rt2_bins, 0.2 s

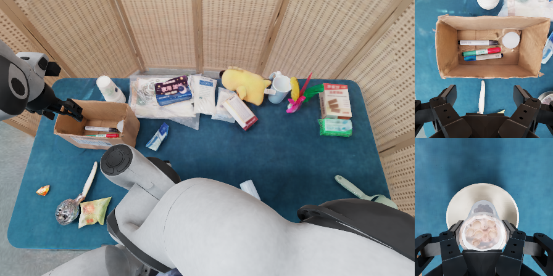R 257 164 96, -1 0 -100, -100 -6 1, 51. L 421 412 263, 0 0 -100, -2 -100 0, 79. Camera 148 -27 861, 36 2 -93, 5 -100 0

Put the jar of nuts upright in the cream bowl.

0 128 128 128 128 128 128 26 135 130 119 128 121 128 20
